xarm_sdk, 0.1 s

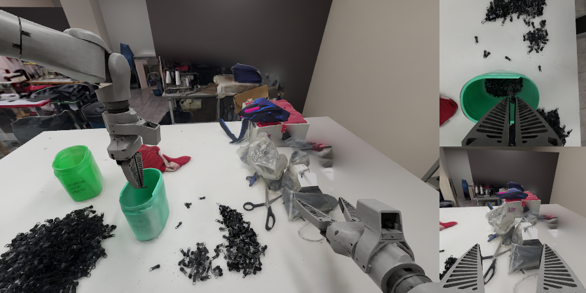R 229 -255 213, 93 1 -36, 1 -100 -1, 119. L 301 288 217, -11 1 -99, -99 3 11, 9. Base. Camera -105 27 628, 83 0 -55, 0 -100 -1
right.set_servo_cartesian([228.7, -255.3, 212.8, -178.0, -68.9, -1.5])
right.set_gripper_position(843)
left.set_servo_cartesian([301.3, 288.2, 216.9, 173.4, 0.3, -91.9])
left.set_gripper_position(65)
base.move(0.0, 0.0, 0.0)

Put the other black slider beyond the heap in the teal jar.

right.set_servo_cartesian([228.6, -255.3, 212.9, -178.0, -68.9, -1.5])
right.set_gripper_position(842)
left.set_servo_cartesian([306.9, 288.6, 170.0, 174.3, -0.1, -92.3])
left.set_gripper_position(37)
base.move(-0.1, 0.1, 0.0)
